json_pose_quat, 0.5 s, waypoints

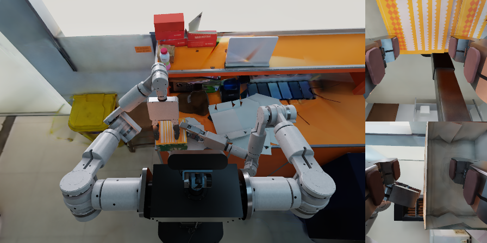R 439 56 118, 42 91 0, 0 0 -100, 101. L 376 142 144, -31 0 -95, -1 -100 0, 102. Camera -125 28 1280, 47 2 -88, 0 -100 -2
{"right": {"position": [0.439, 0.056, 0.118], "rotation": [0.689, -0.692, 0.151, -0.154], "gripper": 0.101}, "left": {"position": [0.376, 0.142, 0.144], "rotation": [0.001, 0.988, -0.003, -0.157], "gripper": 0.102}}

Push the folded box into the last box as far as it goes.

{"right": {"position": [0.442, 0.061, 0.118], "rotation": [0.690, -0.691, 0.150, -0.152], "gripper": 0.100}}
